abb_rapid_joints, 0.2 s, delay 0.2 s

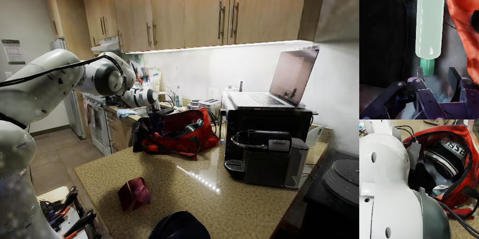R joints 25 58 6 -67 -17 120 -67, 668 331 53, 3 -17 -98, -97 -26 2, 40. Camera 93 -515 530, 63 70 -33, 74 -67 -2
MoveAbsJ [24.9,58.0,6.2,-66.5,-17.2,119.6,-67.1], vmax, fine, tool0;
g_MoveTo 39.6;

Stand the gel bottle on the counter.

MoveAbsJ [25.0,62.7,5.5,-62.6,-17.4,121.5,-66.2], vmax, fine, tool0;
g_MoveTo 39.5;
